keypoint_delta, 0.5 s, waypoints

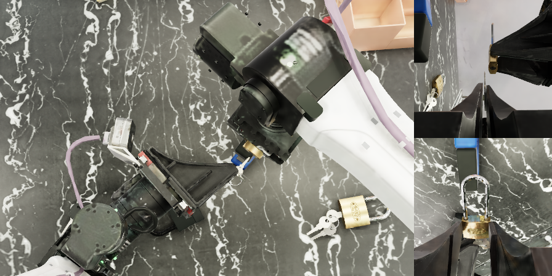R 78 598 147, 16 97 17, 77 -2 -64, 29. L 28 620 110, 74 2 67, 1 -100 1, 1. Camera 750, 1 97 24, 100 -1 0

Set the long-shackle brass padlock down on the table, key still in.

R500500500522500482478500518 L500496500500498501500489501
